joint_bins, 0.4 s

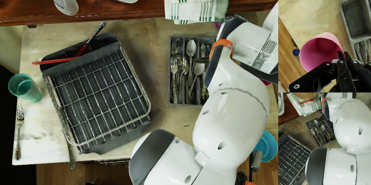R joints -30 27 3 -89 -10 117 -9, 596 -353 171, -6 -13 -99, 25 96 -14, 4. Camera 188 -22 1022, 30 5 -95, 17 -99 0

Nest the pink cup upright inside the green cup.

126 89 130 86 131 133 114 0
